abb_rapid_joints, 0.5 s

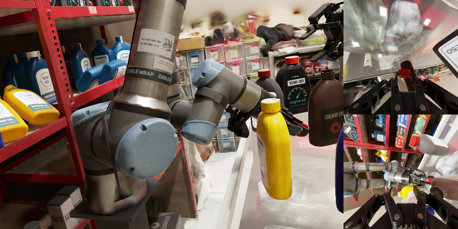R joints -58 -90 -125 -51 155 5, 303 -67 269, -46 78 -43, 21 -37 -90, 64. L joints -120 -117 -152 47 67 -142, 267 -38 69, 40 -68 -62, 92 30 27, 38. Camera -555 -6 380, 89 35 -28, 32 -93 -16
T_ROB_R: MoveAbsJ [-57.6,-89.6,-124.8,-51.1,154.8,4.7], vmax, fine, tool0;
T_ROB_R: g_MoveTo 64.5;
T_ROB_L: MoveAbsJ [-120.4,-116.7,-152.5,47.1,67.4,-141.6], vmax, fine, tool0;
T_ROB_L: g_MoveTo 37.7;

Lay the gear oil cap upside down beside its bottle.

T_ROB_R: g_MoveTo 63.8;
T_ROB_L: MoveAbsJ [-120.8,-121.4,-151.7,49.8,67.8,-154.8], vmax, fine, tool0;
T_ROB_L: g_MoveTo 24.2;
